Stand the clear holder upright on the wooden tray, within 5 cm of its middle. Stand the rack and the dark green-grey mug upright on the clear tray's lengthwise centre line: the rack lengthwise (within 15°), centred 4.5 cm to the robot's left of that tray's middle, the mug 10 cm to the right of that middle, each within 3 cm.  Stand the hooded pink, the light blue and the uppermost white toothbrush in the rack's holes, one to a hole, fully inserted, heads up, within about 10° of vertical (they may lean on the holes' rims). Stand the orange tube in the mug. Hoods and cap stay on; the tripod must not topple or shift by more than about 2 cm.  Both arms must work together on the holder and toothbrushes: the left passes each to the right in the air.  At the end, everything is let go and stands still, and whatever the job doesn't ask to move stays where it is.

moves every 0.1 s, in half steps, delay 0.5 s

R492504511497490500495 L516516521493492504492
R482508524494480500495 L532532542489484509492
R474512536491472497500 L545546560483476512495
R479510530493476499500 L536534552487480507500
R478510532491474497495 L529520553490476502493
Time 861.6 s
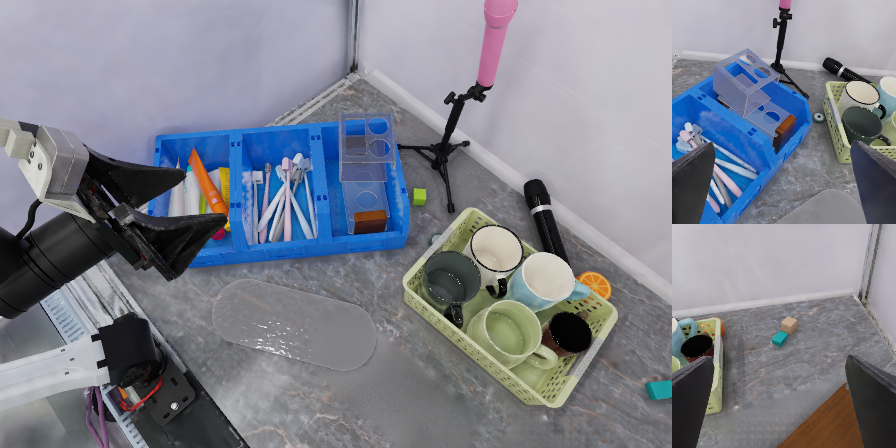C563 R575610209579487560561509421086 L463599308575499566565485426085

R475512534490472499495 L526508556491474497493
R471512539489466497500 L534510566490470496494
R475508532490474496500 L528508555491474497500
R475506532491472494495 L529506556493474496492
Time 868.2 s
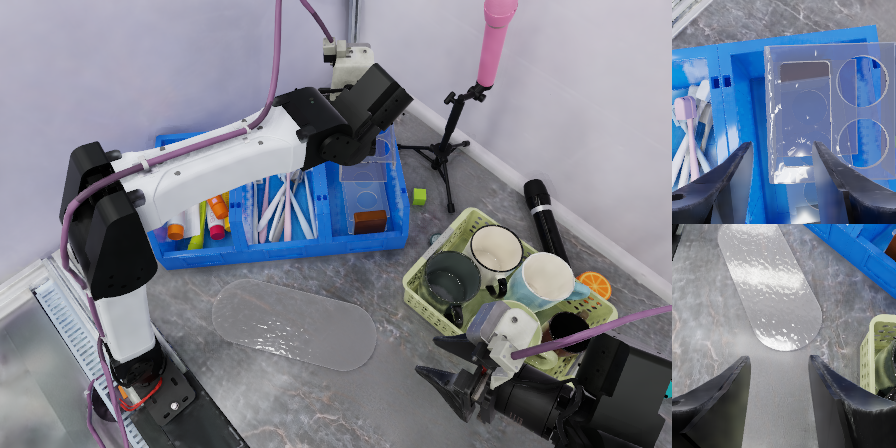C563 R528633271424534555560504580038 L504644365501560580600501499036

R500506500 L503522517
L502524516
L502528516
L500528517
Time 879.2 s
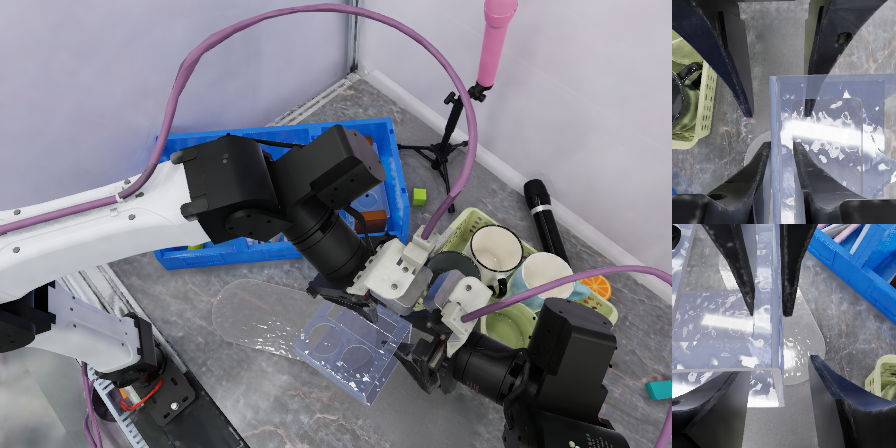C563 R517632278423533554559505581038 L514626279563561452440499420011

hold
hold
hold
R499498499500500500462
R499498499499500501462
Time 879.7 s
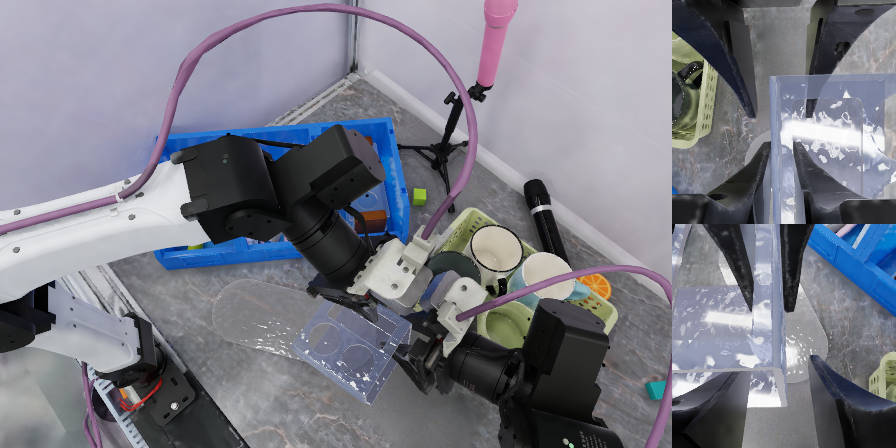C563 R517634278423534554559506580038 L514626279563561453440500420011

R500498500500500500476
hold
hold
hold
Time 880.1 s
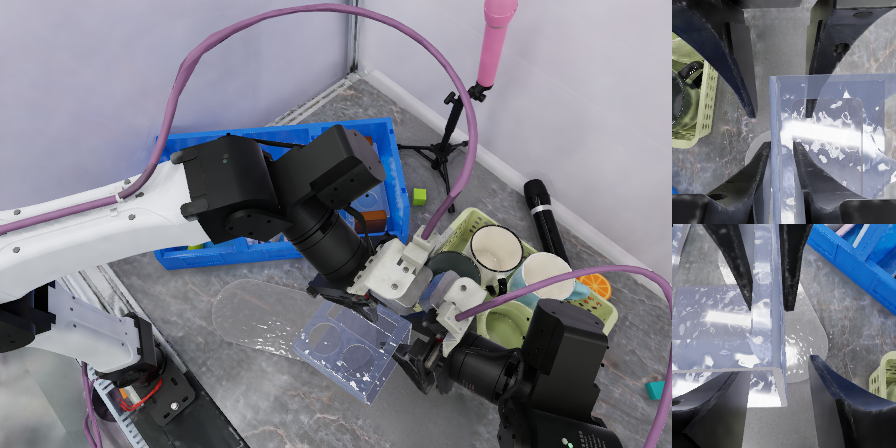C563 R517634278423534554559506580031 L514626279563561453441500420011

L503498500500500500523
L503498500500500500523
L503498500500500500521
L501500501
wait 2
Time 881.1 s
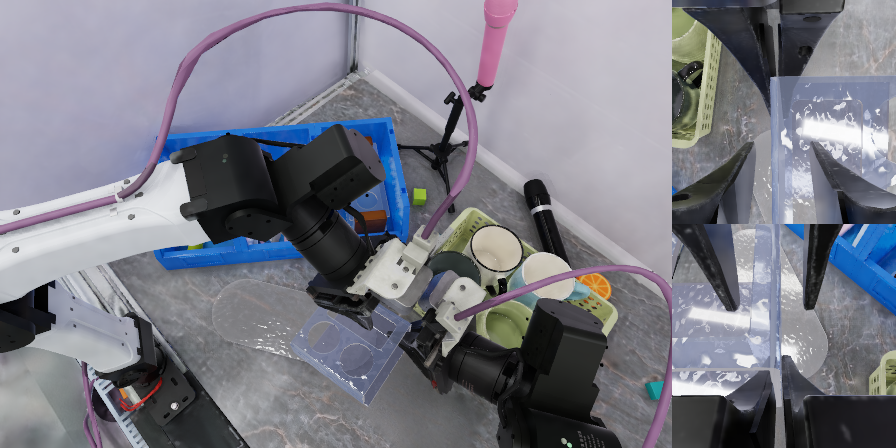C563 R517634278423535554560507580004 L514627279563561453441499420033

L475446517
R500496500 L470444543501494501505
R500496500 L463462567499488507505
L467492554496490513500
L477522556495488517509
L485536555495486517509
L490538571496480516506
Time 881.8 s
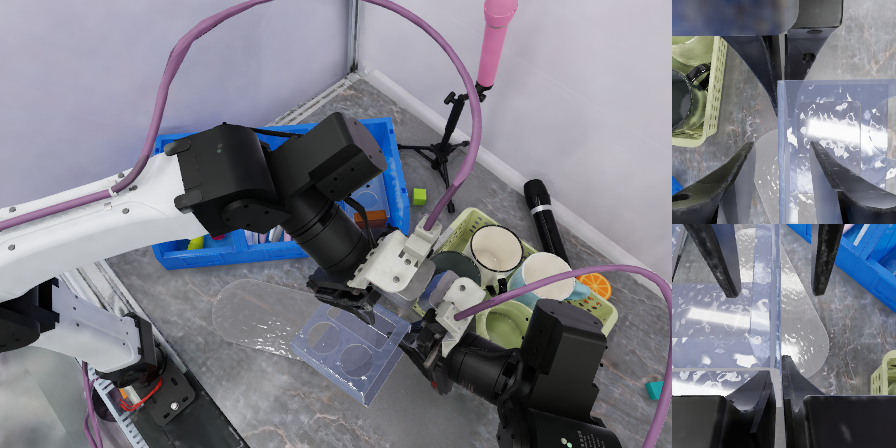C563 R517634278423535554560507580004 L514621281565561454441502419033

R524494481501502501497 L494536586499474513509
R549492464501504501497 L496534588502472513508
R567490448501506501497 L497534589503472511506
R553488451 L500522564503478508500
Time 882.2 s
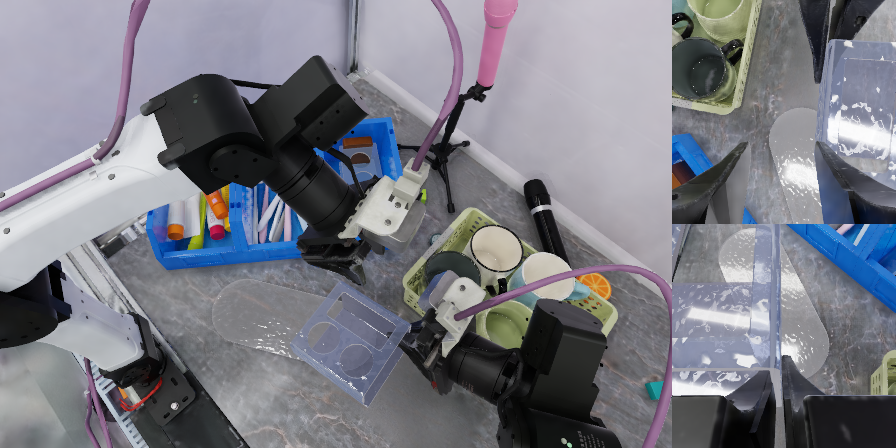C563 R517634278423535554560507580004 L512618293567563461449500414045

R541488440506508500497 L503522569504476507508
R531490433508512500497 L506522575504474507508
R538496423510520501497 L506526592506470508506
R555490428514526500497 L506530603504466510509
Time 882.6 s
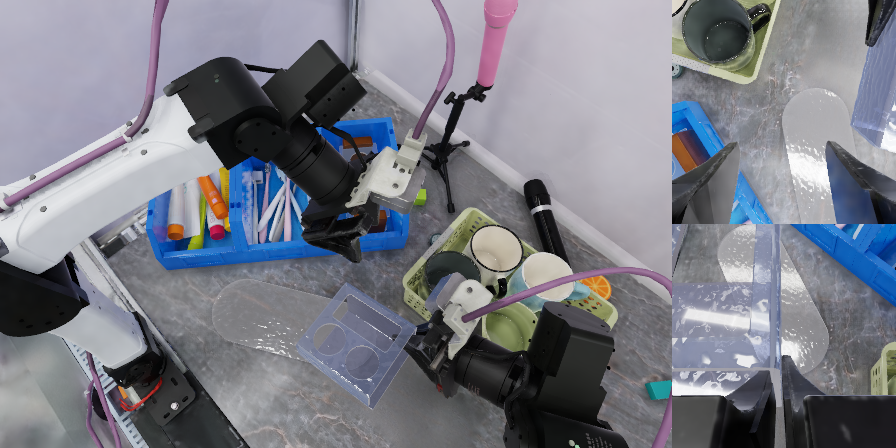C563 R523635276425536556562509578004 L511624305567567469460497408053

R561488437516530498497 L503534603503466511509
R557492444513530498497 L503532600504466510506
R556498445511532500497 L503530600504466510509
R557502444510532498497 L503530600504466510508
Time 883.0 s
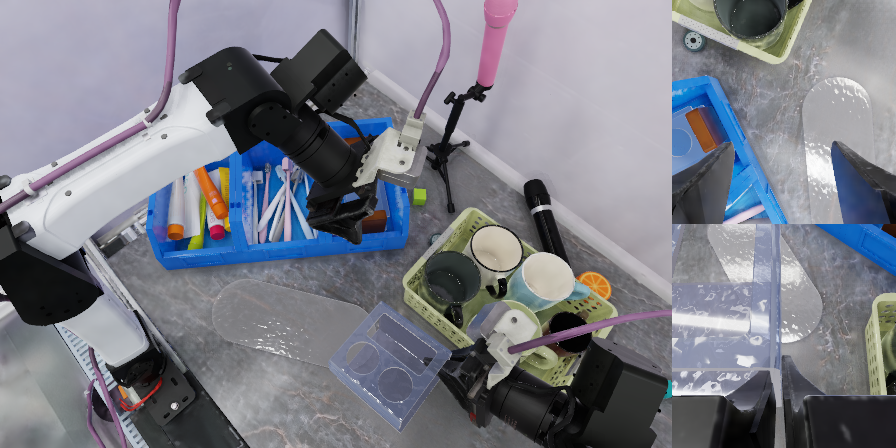C563 R529636269429537560567510573004 L512627314567570476469497405060

R560504444510534498497 L505528602504466510506
R564502442511536497497 L502538599504468510506
R564506439508536497497 L497544595504470510506
R560506444508534497497 L496544585506472508500
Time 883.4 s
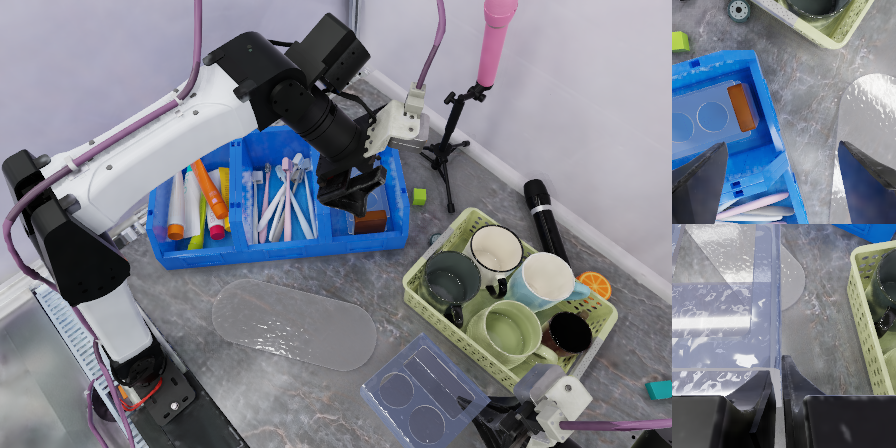C563 R540637257442534574580507560004 L513633330565575488486496401071

R561506442507534496497 L494550575504478507500
R563510441507534496497 L494554567506482503500
R558512442506532497497 L495554557504488501500
R560512441507532498497 L494564550504490501500
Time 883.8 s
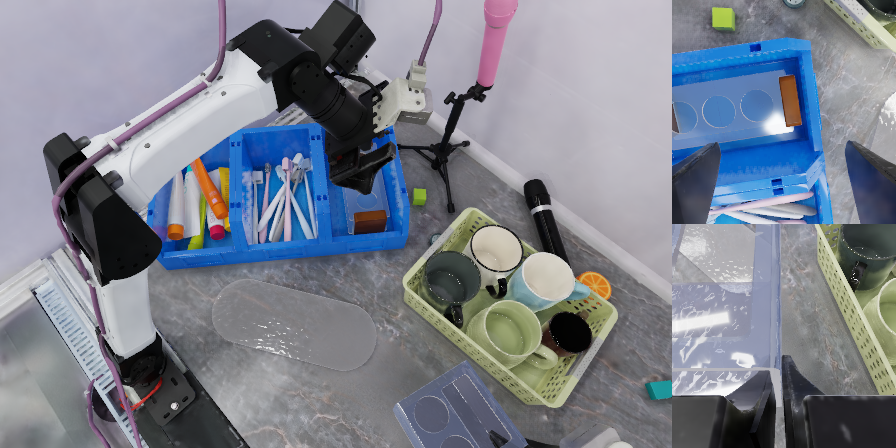C563 R548638248454532583588506546004 L514638342563577497498497400080

R557514441507532498497 L492578543500494503500
R553512443507530498497 L489584537
R551510441508530497497 L491564527
R554508441508530497497 L492540517
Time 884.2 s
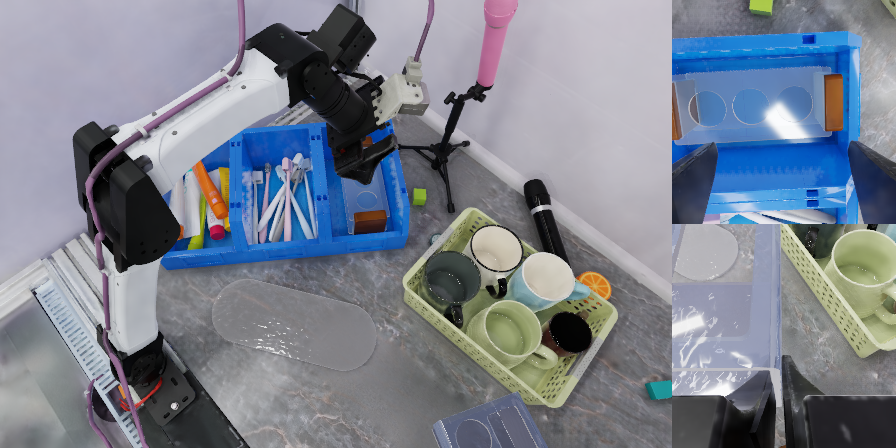C563 R558639239472531591596504528004 L514645352561579503507499400082

R551510444508528497497 L494518509
R553510443508530497497 L494512506
R553512443508530497497 L492514503
R550510443508528497497 L490512502
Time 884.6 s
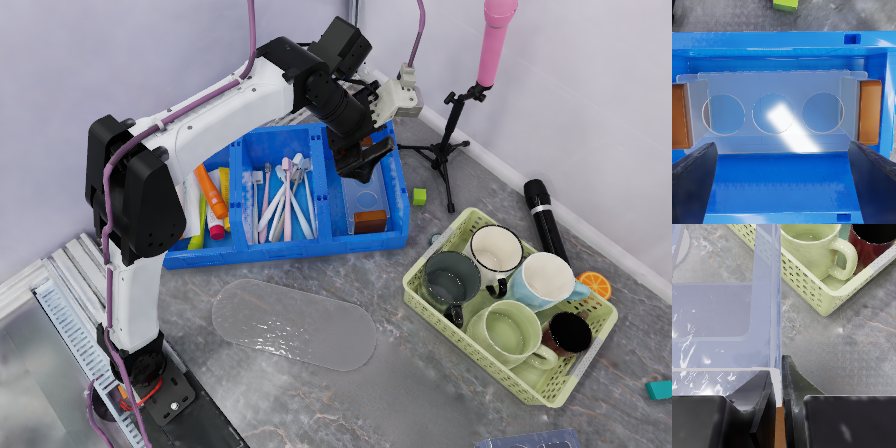C563 R568641229490530595600504509004 L514654357560580505510499401082

R553508443507530496497 L493508502
R554510441507530496497 L496502501
R553512445507528496497
R554524444507528496497
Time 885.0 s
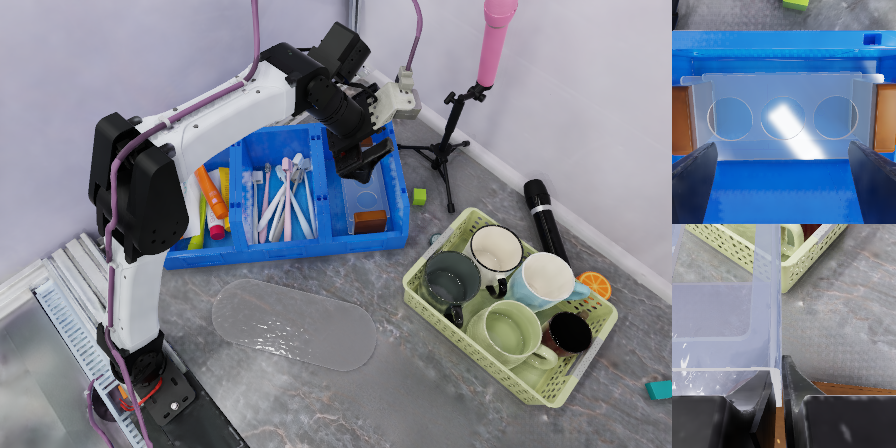C563 R578643219508528596599504491004 L514657359560580506510499401082

R554536447507528496497
R550544451507526498497
R538560464506520497497
R529570475504514493497
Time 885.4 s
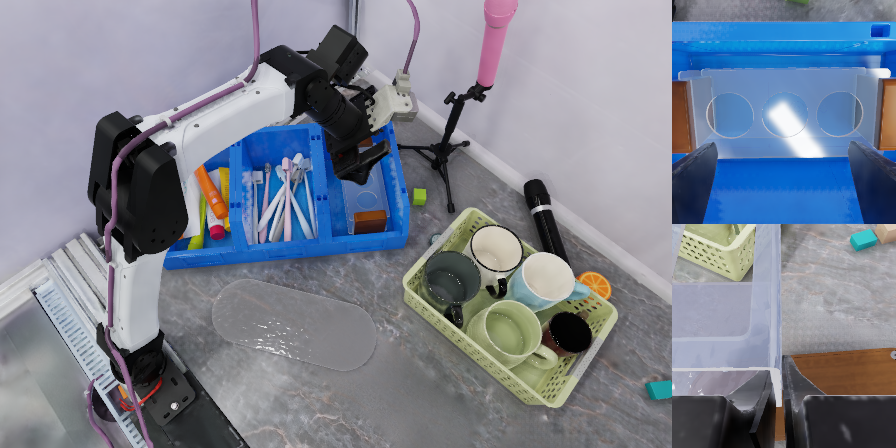C563 R587644209525526593596504473004 L513658359560580506510499401082

R521566484501510493497
R517564488500506492497
R517552491498504487497
R514552491498504487497
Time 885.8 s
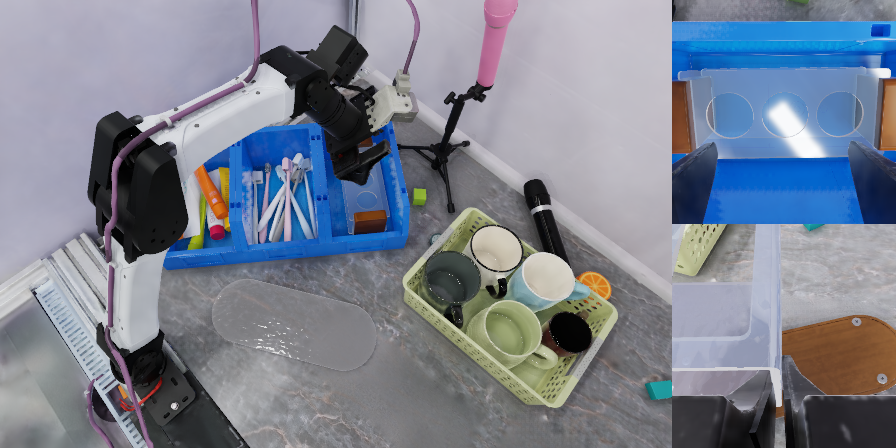C563 R594650201538524589591506459004 L513658359560580506510499401082

R508542491500504489497
R508534491498504487497
R510524493498504487497
R507524493498504490497
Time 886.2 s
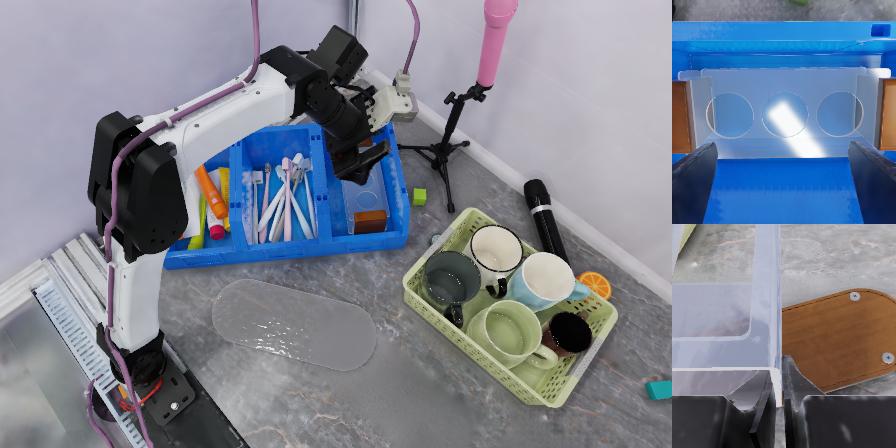C563 R596662200541524588590508456004 L513658359560580506510499401082

R504524493498504493497
R503522494498504493497
R503522494498504493497
R501522493498504493497
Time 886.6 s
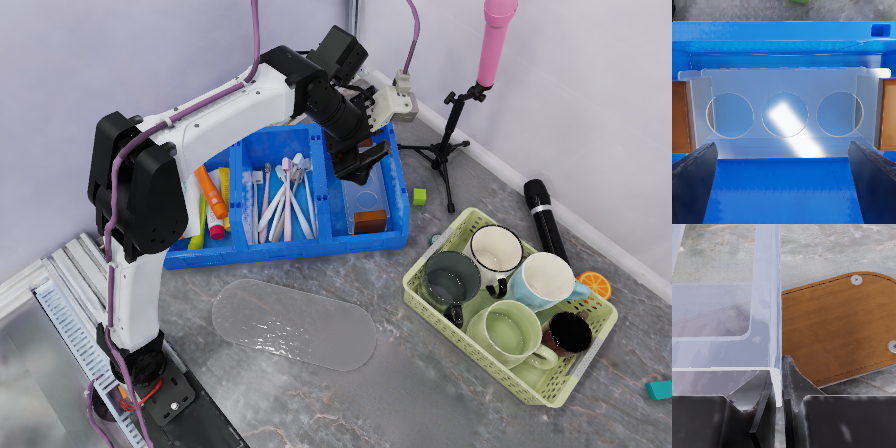C563 R596668199541523588589507456004 L513658359560580506510499401082

R500524494
R500520494
R500514494
R500508494
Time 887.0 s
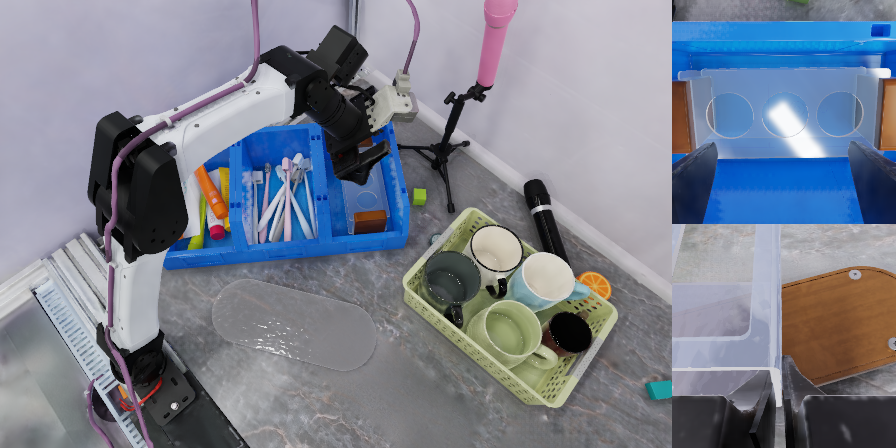C563 R597671199542523588589506456004 L513658359560580506510499401082

R500504494
R498506493
R497508494
R497506494
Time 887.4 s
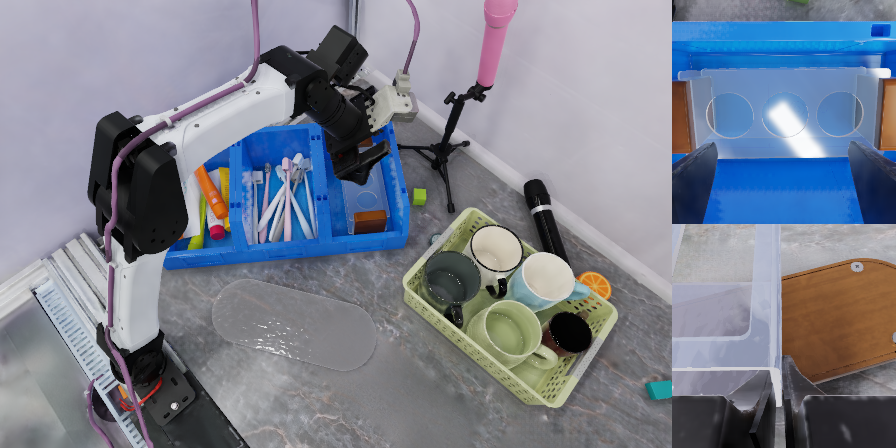C563 R597674199542522588589505456004 L513658359560580506510499401082

R501504496
R504502496
R504502496
R503502497
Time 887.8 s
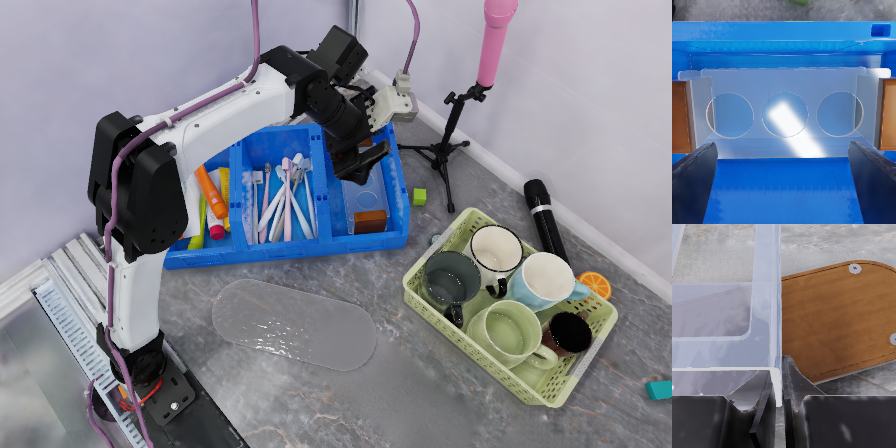C563 R597674199543522588590504456004 L513658359560580506510499401082

hold
hold
hold
hold
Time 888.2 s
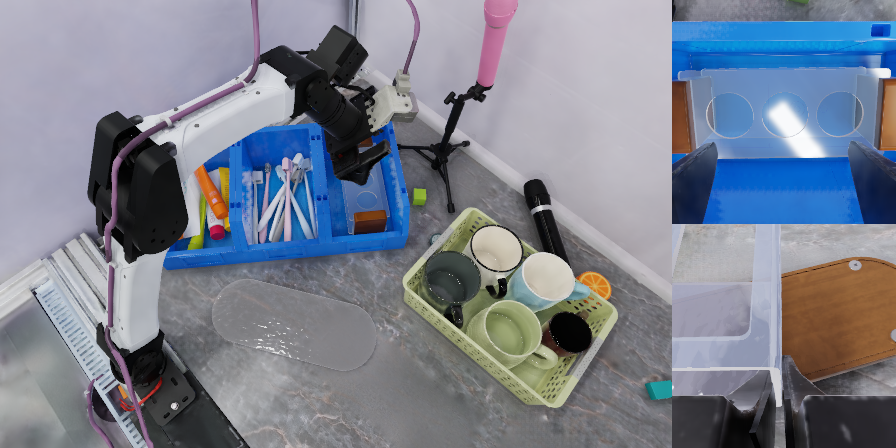C563 R597674199544522587589503455004 L513658359560580506510499401082

R499498501500500500523 L504516499500500514500
R500496500500500500523 L510536498498500528500
R500496500500500500520 L516554501496500541500
L520576502495500548500
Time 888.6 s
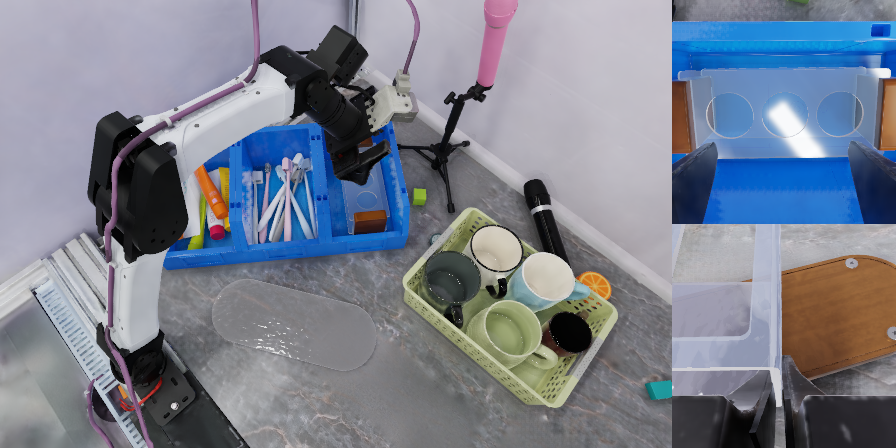C563 R597674199544522587589503454004 L513658359560580506510499401082

R494490489 L506594494492500545500
R488486478 L491592492491498538500
R487486479 L484562496495498526500
R480486481 L492544503500498514500
R476492485501492501500 L497536509502498507500
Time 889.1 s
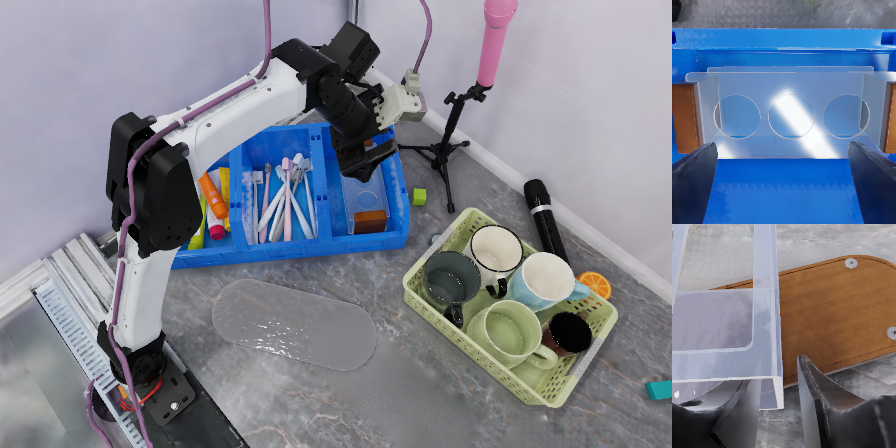C563 R597674199544522587589503454024 L516659361553585507510501401082

R476494482501492501500 L502540507
R480492489501492499500 L503540506
R483488495501490499500 L504534507
R486486495503490497500 L506526508
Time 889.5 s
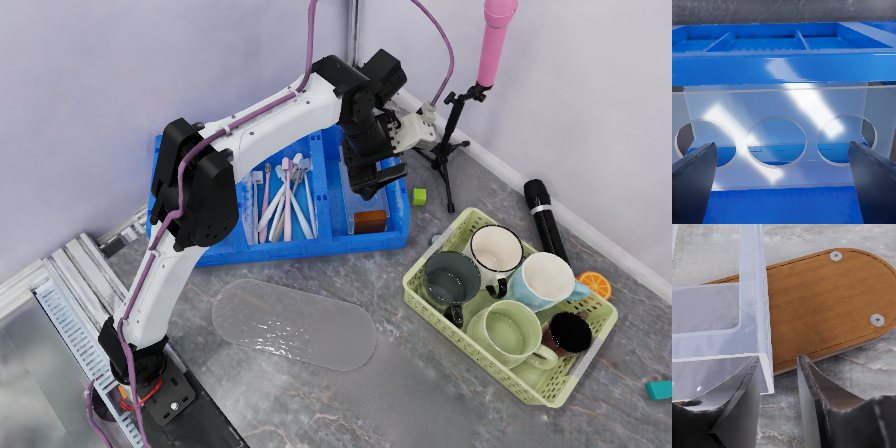C563 R597673195548522585587502451024 L516670358538592502509498400082

R487484490501490496500 L506524508
R488482489501492496500 L504524507
R487482490501490496500 L503524506
R487482496504490496500 L503524506
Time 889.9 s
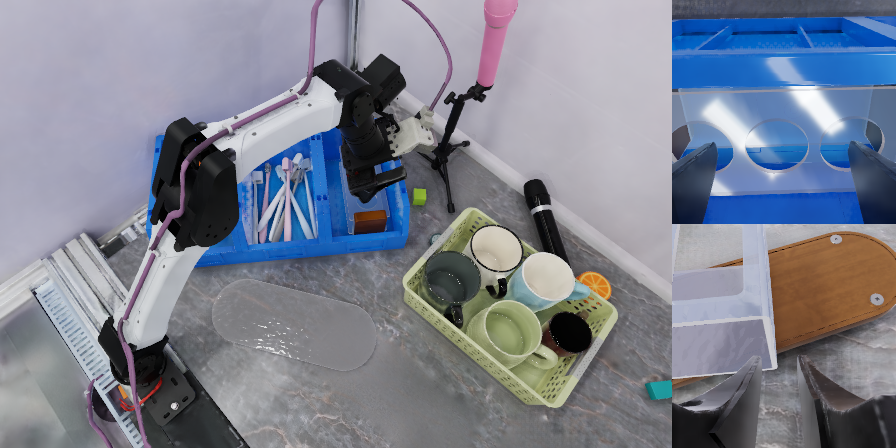C563 R594674191548523585587504450024 L515673358537593502509498400082

R490484502504490496500 L501522504
R490486507504492496500 L500516500
R494484509504492496500 L500506500
R496484507504492496500
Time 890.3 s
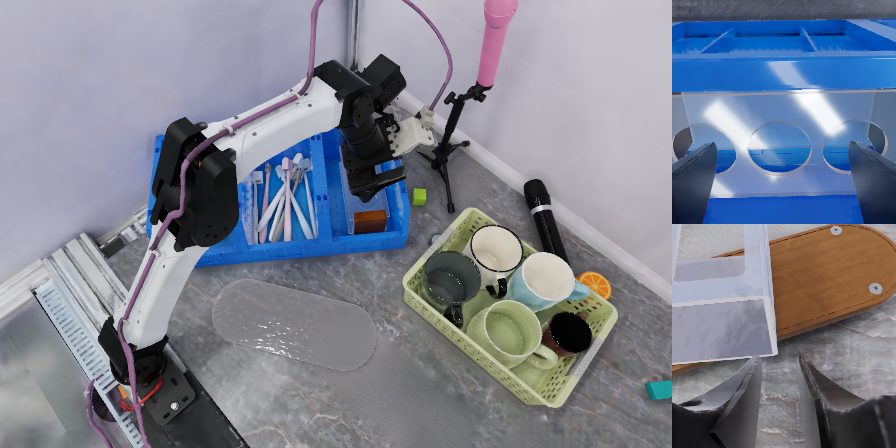C563 R593673189547524585587504450024 L516673359537593503509499400082

R496484507504492496500 L500494500
R497484506503494497500 L500494500
R500486503 L500494500
R500492503 L500494500
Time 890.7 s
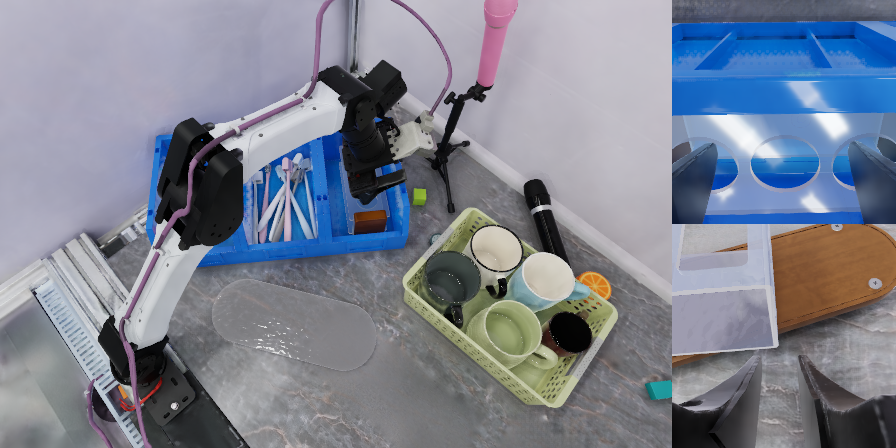C563 R592673188547524585587504451024 L516676359535593503510499400082

L501494499
L501494499
L500494500
L500494500
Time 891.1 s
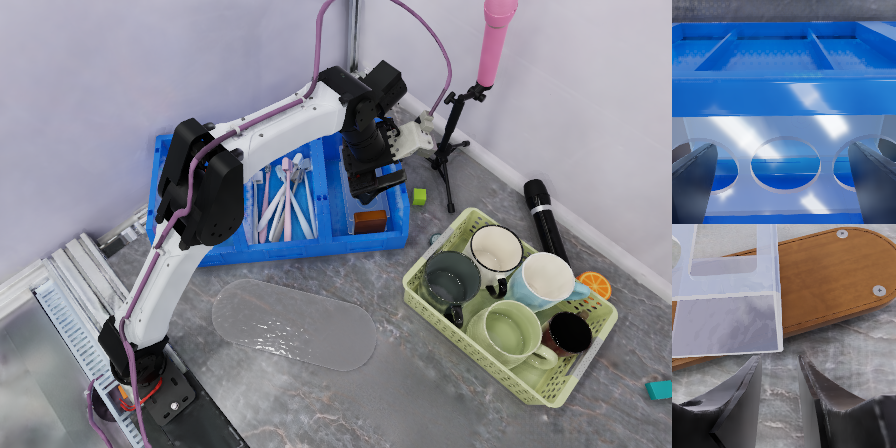C563 R592672189545522587588503453024 L516676359535594503510499400082

L500496500
L501496499
L500496500
L500496500
L500496500
L500496500
L501496499
L501496499
L500496500
L500496500
L500496500
L501496499
hold
L500496500501500499465
L500496500501500499465
L500496500500500500475
L500498500500500500485
L499496501500500500484
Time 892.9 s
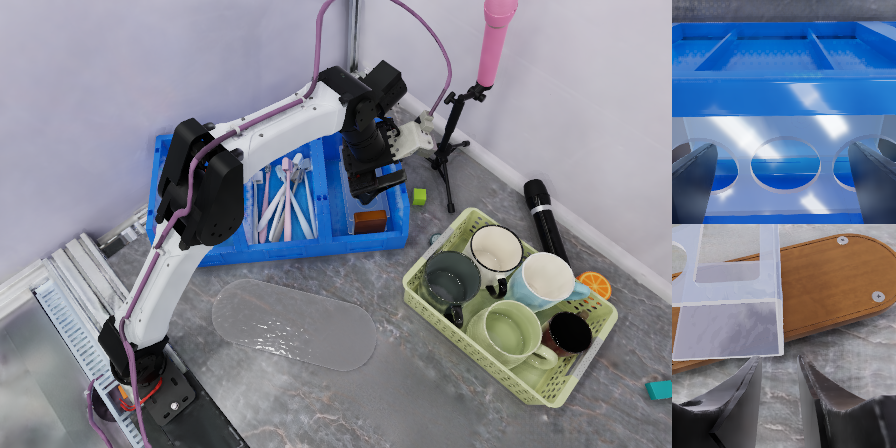C563 R592671189544522587589503454024 L516676359535594503510499401082

L499496501500500500484
R493456499 L497472500
R487412499 L496448499
R479372510 L497412500
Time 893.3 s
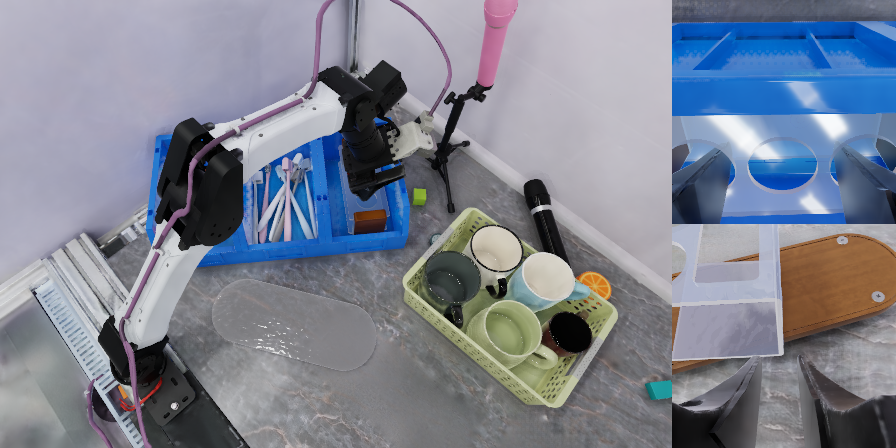C563 R592671189544522587589503454024 L516676359535593503510499400063

R472356520497498500500 L500388503
R458406549497496514500 L498398484
R453458572495496526500 L492438459494500506490
R455492584493496530500 L486476442489500514490
R466504581489502526500 L490482424489500514490
R479506574486506520500 L501466415496500507490
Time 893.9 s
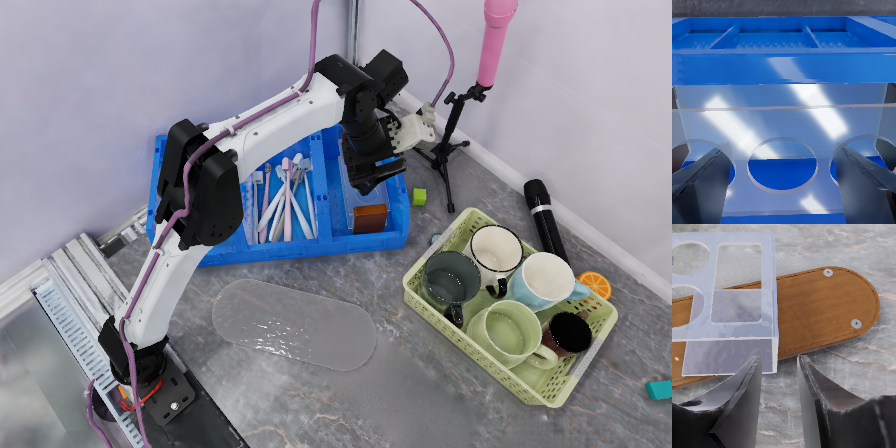C563 R592653189547520586588493454024 L517663360538592505510502400063

R489504572485508513500 L506456411
R501498548487512507500 L500452434
R508490549489512503500 L503442442507492493490
R511482555487512499500 L500450442507488493490
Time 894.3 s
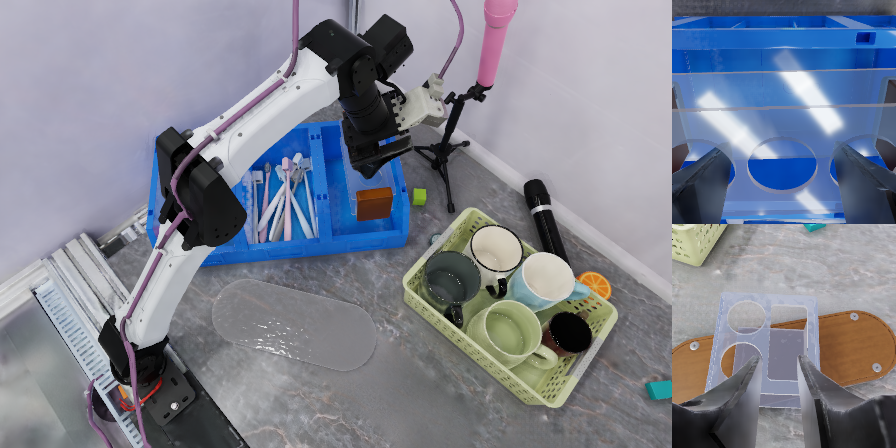C563 R586646201538525589592497461024 L516655356538593504510500401063

R505480572489508497500 L496460432506486497490
R507480556491508494500 L499468452506488497490
R514480555491510494500 L495470453506480494490
R514478561491510494500 L482478458506472494490
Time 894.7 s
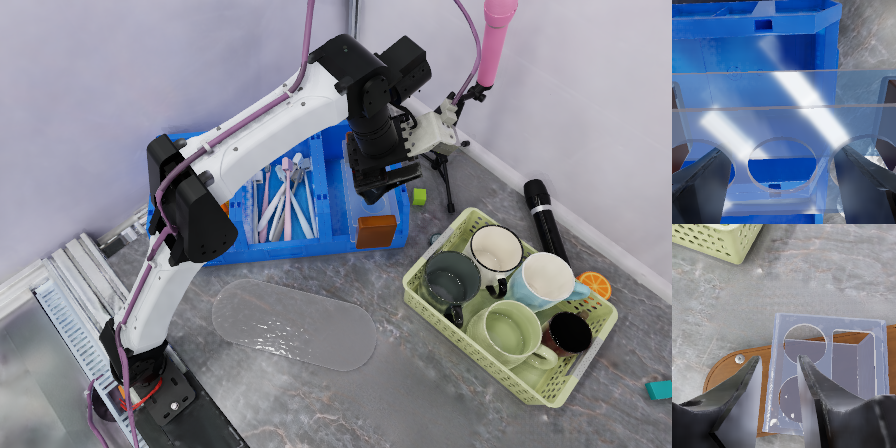C563 R580649213531535588594504465024 L517651342534594500508497400063

R508474580490506496500 L467484451504462499490
R508476561494506494500 L478478471507470496490
R511476558494508494500 L484478479508468491490
R508476564494508494500 L483490483507466493490
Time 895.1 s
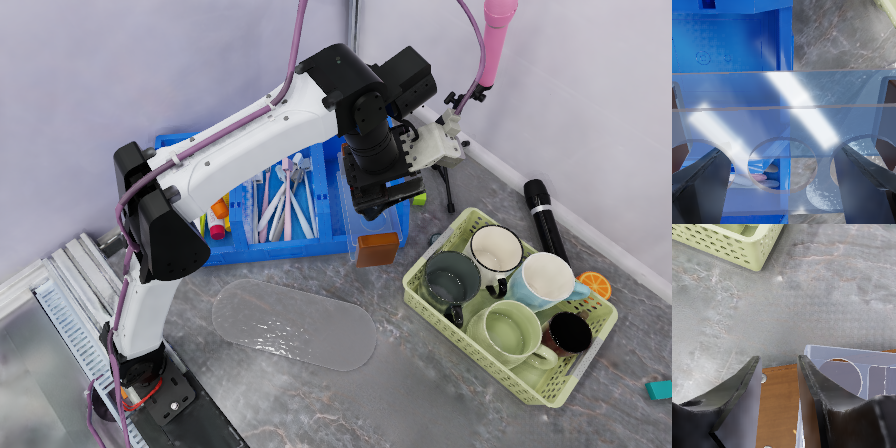C563 R577649224529543585594504466024 L516645330534594502512498401063

R503472583491504494500 L469500481506460497490
R501476565496502496500 L480496489506470497490
R502480558494504497500 L481494490507468496490
R498484559490504499500 L479496493507466493490
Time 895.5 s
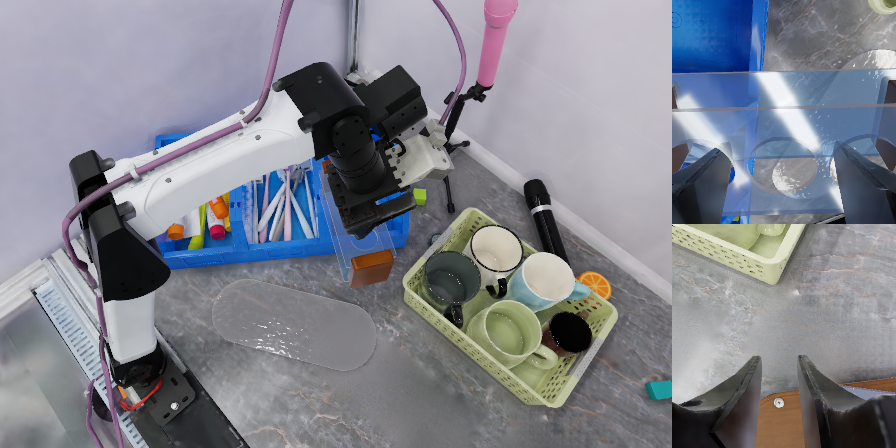C563 R575649234525549583595504469024 L510643323532595507525498403063

R496480579489502500500 L467502488507462496490
R494484564492500500500 L476498493506470497490
R495490557492504500500 L480494495507468496490
R493490557489504500500 L479500493507466496490
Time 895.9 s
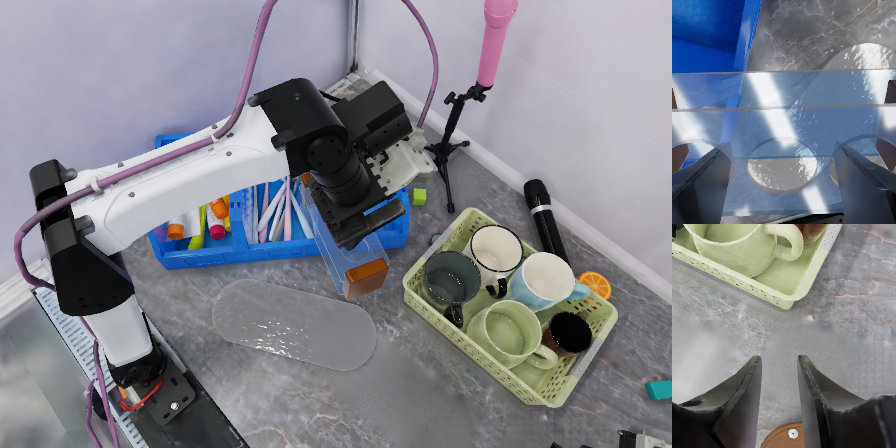C563 R573648246523553581596502471024 L504643318530595512539499408063

R490486577489502500500 L466508486504462499490
R490486562492500500500 L474504492504470499490
R491492555489500500500 L476498493506468497490
R493492557487502502500 L472502492507466498490
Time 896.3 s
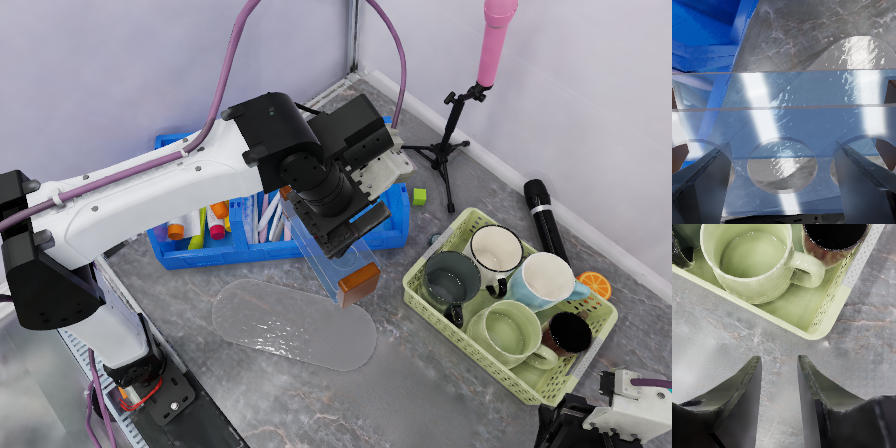C563 R571648257520558579596503473024 L499642315529594517553499415063

R490486577487500502500 L462508485507462501490
R487490560490500502500 L472506492506470500490
R484500551489500500500 L470502493506466500490
R485502553487502502500 L462506491506462503490
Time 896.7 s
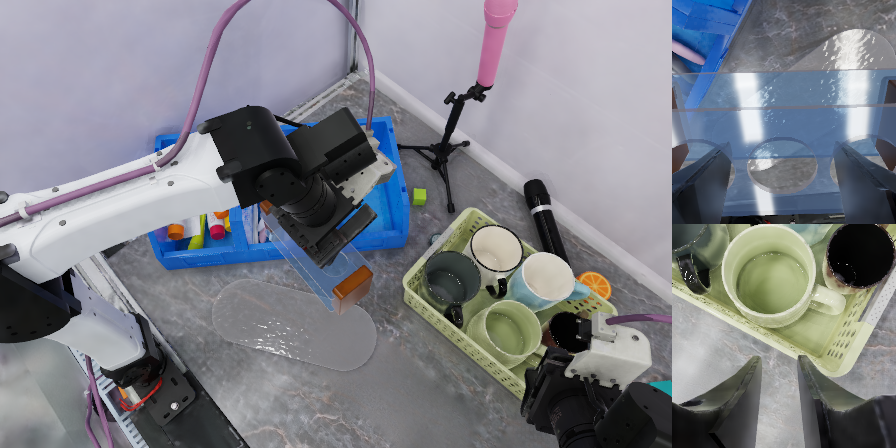C563 R568647268517562576597503476024 L494643312527594521563499423063

R486496570489500500500 L454512484503460506490
R480506578492500500500 L444512480503456506490
R477522573492500500500 L440512478503452506490
R483522553493504499500 L446514484504456507490
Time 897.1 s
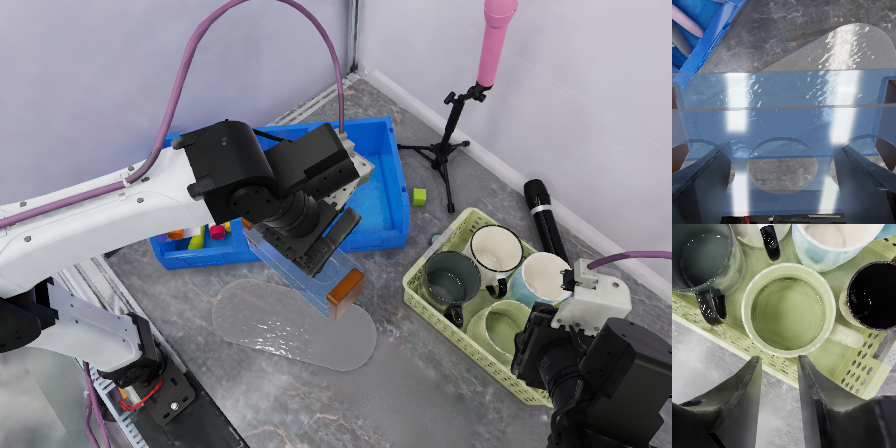C563 R566647280515567573597503478024 L489642308525593526575498433063

R484522560494504497500 L445534483504456507490
R484520563497506497500 L446554484504454510490
R490510557501504496500 L453558488504460510490
R493506533 L473564499507470507490
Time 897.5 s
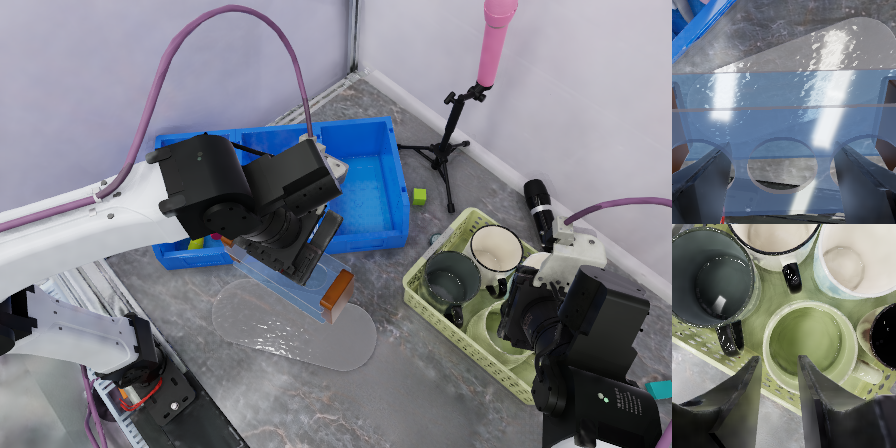C563 R563648293512570571598504480024 L482643304521593529585497448063

R500498508 L490566510507480504490
R507484504501506496500 L499572516509488503490
R509480503503506494500 L506550517510492501490
R507480504504504496500 L512540520510496498490
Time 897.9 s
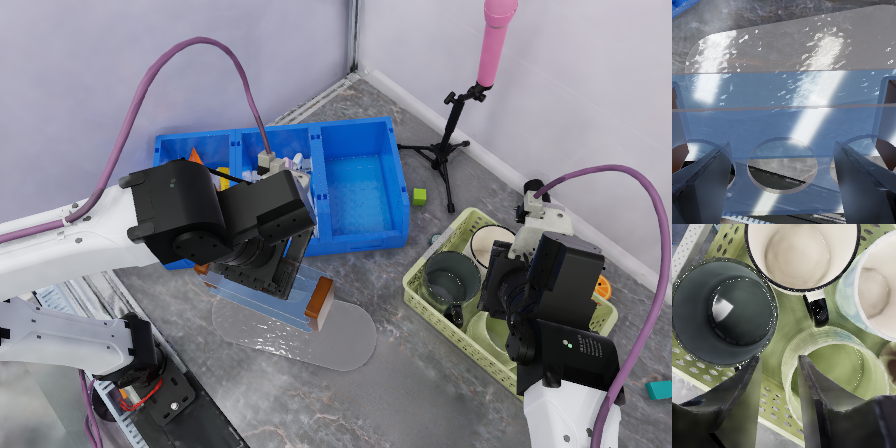C563 R560653302512571569598504480024 L475647299514594531593498463063

R506486503 L513532521511496497490
R503486503 L509536520510498498490
R503488503 L506534517509498503490
R501486504 L506528517509498503490
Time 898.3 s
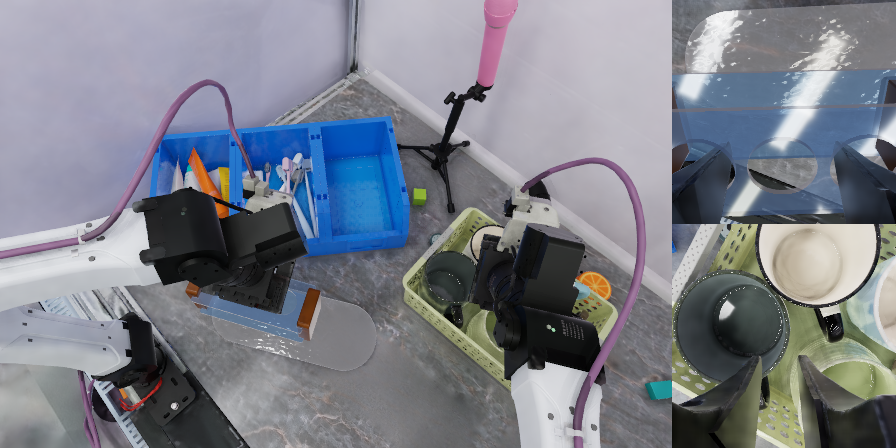C563 R559655304512572568598504479024 L470657297508595531596501471063

R500488503 L506526517509498503490
R499488504 L503528517509498503490
R499492501 L502528516507498504490
R499492501 L502526516507498504490
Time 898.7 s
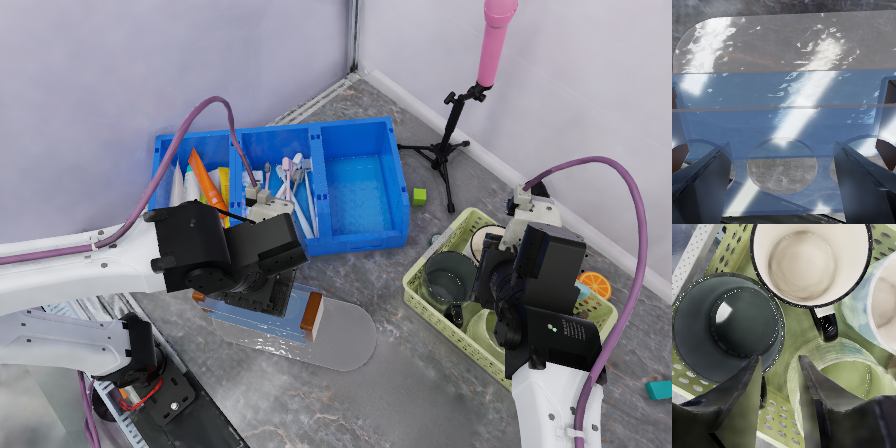C563 R560655304513572568598503478024 L471662298510594532596500472063

R499492501 L502518516507498504490
R500492500 L502516516509498506490
R500492500 L500512514509498506490
R500494500 L497512514507498507490
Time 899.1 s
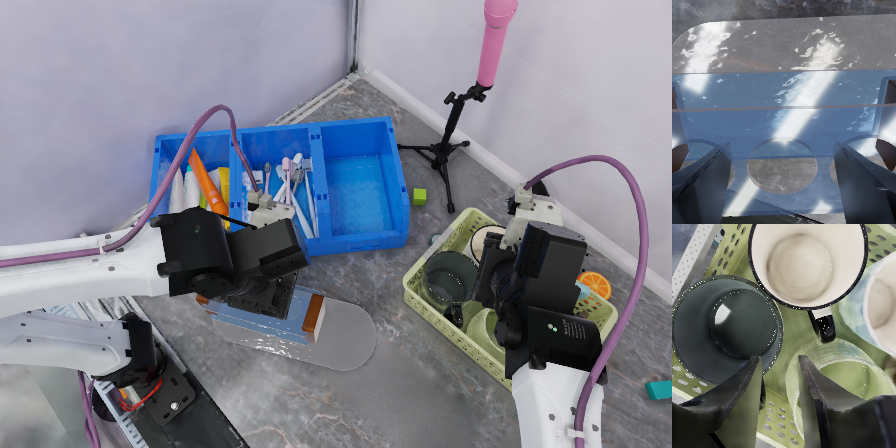C563 R560654304514572568597502478024 L472666298511594532596499472063

R499494501 L497512514507498507490
R500494500 L497512514507498507490
R500494500 L496512513506498506490
R500494500 L497510509503498506490
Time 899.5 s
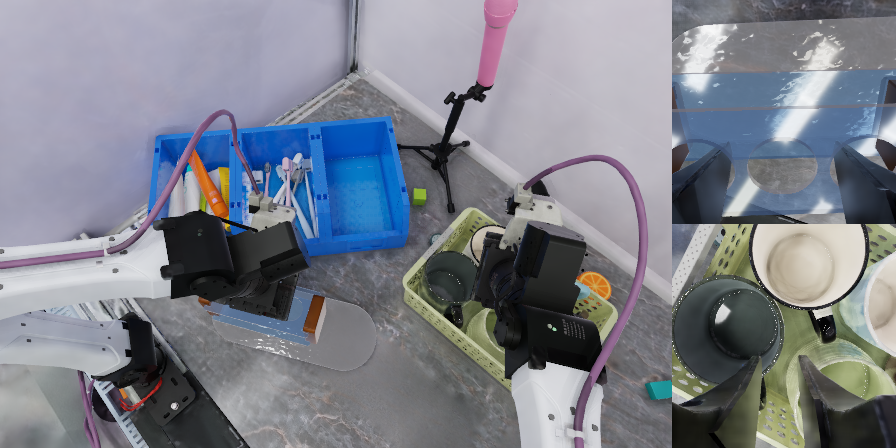C563 R560654304514572568597502478024 L472667298512594533596498472063

R499496499 L497506506
R499496499
R499496499
R499496499
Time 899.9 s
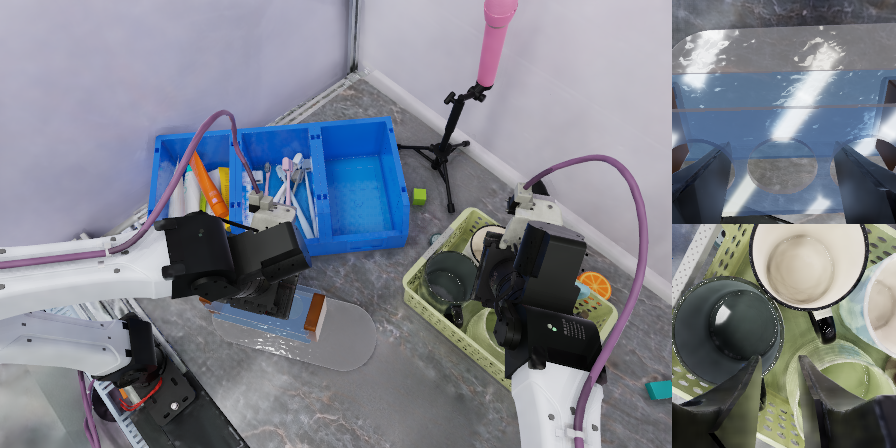C563 R560654304514571569597502478024 L472667299511593534596499472063

hold
hold
hold
R499504499
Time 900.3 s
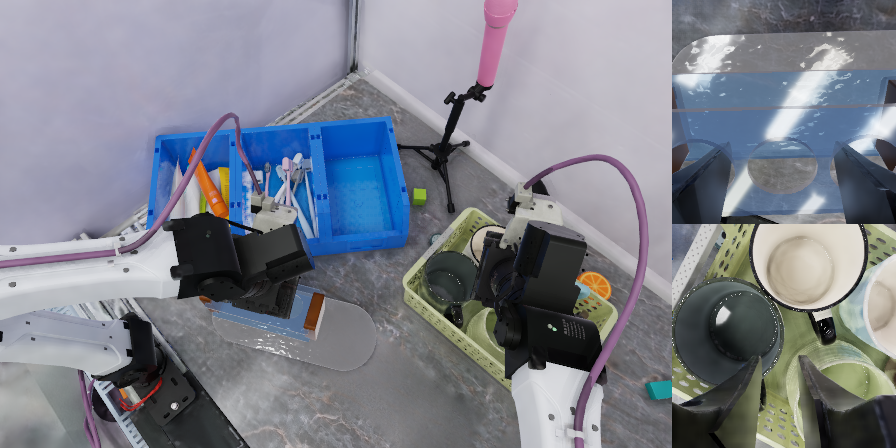C563 R560654304514571569597502478024 L472669300509593535596502473063

R499504499
R499504499
R501504499
R500504500
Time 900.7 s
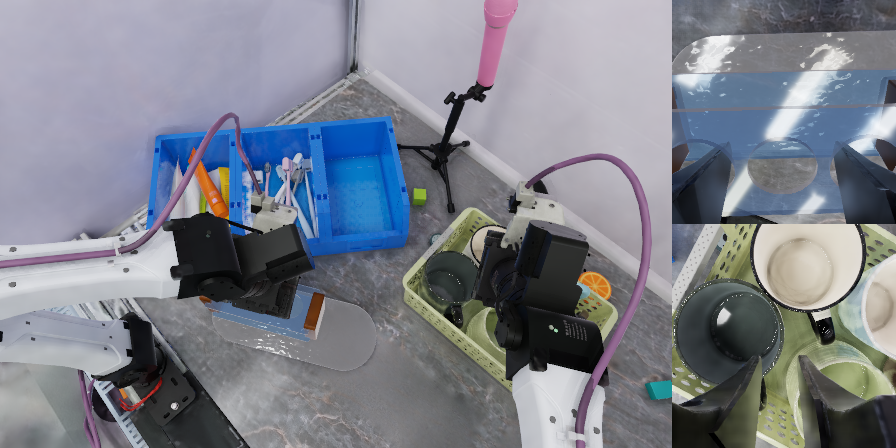C563 R560653304514571569597502478024 L472669300509593535596502473063

R500504500
R501504499
R501504499
R500504500
R500504500
R501524504497506500500 L500508500
R503542511497512500500 L500520503500502500490
R505560515497516500500 L500530503
R506578520497520500500 L497538503
R509592520494518500500 L496542501
R513600518494514500500 L497542503
R513602515493510502500 L500532503
R513598513493508502500 L499524501
R512576511494506500500 L499514501
R510560507496504499500 L496514501
